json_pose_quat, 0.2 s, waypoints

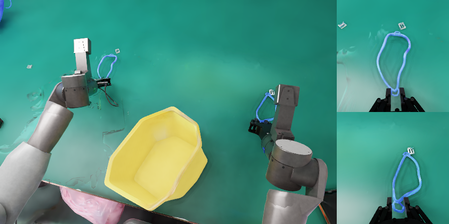R 552 -253 40, 70 15 -69, 6 -99 -15, 22. L 618 311 38, 65 23 -72, 30 -95 -4, 15. Camera 185 -166 706, 45 26 -86, 27 -95 -14
{"right": {"position": [0.552, -0.253, 0.040], "rotation": [0.081, -0.920, 0.001, -0.383], "gripper": 0.022}, "left": {"position": [0.618, 0.311, 0.038], "rotation": [0.072, -0.918, -0.133, -0.367], "gripper": 0.015}}

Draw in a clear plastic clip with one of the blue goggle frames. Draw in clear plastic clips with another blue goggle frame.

{"right": {"position": [0.540, -0.254, 0.043], "rotation": [0.082, -0.921, 0.001, -0.381], "gripper": 0.000}, "left": {"position": [0.655, 0.319, 0.042], "rotation": [0.067, -0.921, -0.117, -0.364], "gripper": 0.000}}
